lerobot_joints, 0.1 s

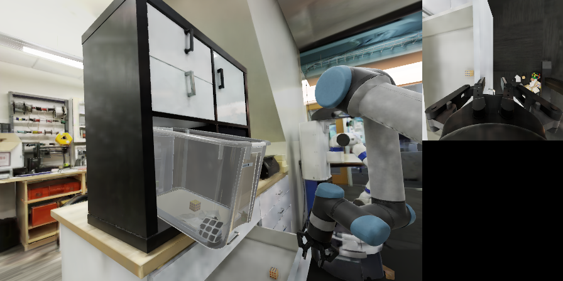R joints -221 -38 128 -198 -88 53, 473 -228 -164, 25 -18 -95, -96 5 -27, 40. Camera 398 527 281, 55 -83 4, -83 -55 -6
{"j1.pos": -221.3, "j2.pos": -38.3, "j3.pos": 128.2, "j4.pos": -198.3, "j5.pos": -88.4, "j6.pos": 53.0, "grip.pos": 47}

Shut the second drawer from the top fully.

{"j1.pos": -222.0, "j2.pos": -33.3, "j3.pos": 127.8, "j4.pos": -203.6, "j5.pos": -87.7, "j6.pos": 52.6, "grip.pos": 47}
